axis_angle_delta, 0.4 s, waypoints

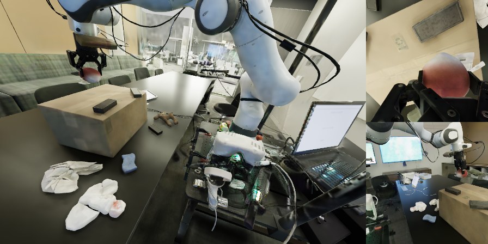R 780 112 422, 17 -4 -99, 28 96 0, 74. Camera 193 565 595, 17 -83 -53, -95 -29 15

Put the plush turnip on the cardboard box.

position: 4.5 -0.8 -6.8; rotation: -0.26 -0.48 0.84 2.5; gripper: 3.5
